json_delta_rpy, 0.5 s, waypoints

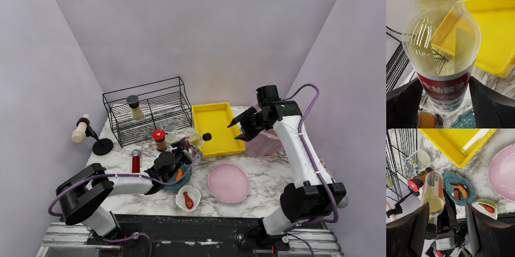R 349 -187 277, 45 30 -84, -64 -55 -54, 52. L 348 7 173, 84 -54 -5, -46 -64 -61, 64. Camera -104 -24 846, 63 1 -78, 2 -100 0

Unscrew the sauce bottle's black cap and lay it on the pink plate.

{"right": {"position": {"x": -36.9, "y": 64.2, "z": 20.5}, "rotation": {"roll": 13.5, "pitch": 9.3, "yaw": -4.9}, "grip": 0.60}, "left": {"rotation": {"roll": 0.0, "pitch": 0.3, "yaw": -0.3}, "grip": 0.26}}
